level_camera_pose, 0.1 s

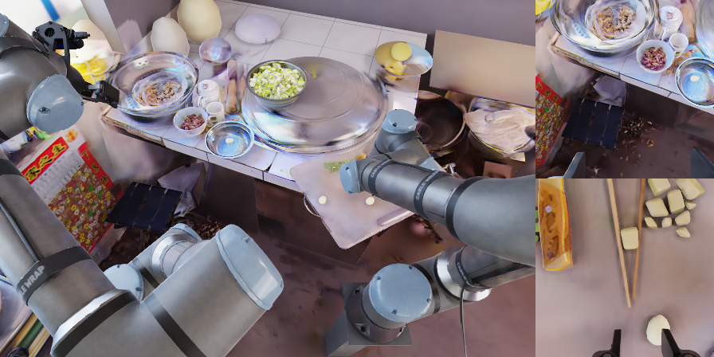R 321 874 564, 0 100 0, 81 0 -59, 38. L -405 505 564, 0 88 47, 100 0 1, 88. Camera 940, -1 82 57, 100 1 0
R580719391500600500581500441038 L399626391500588547600500501088

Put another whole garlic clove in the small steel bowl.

R583720386500600500579500438038
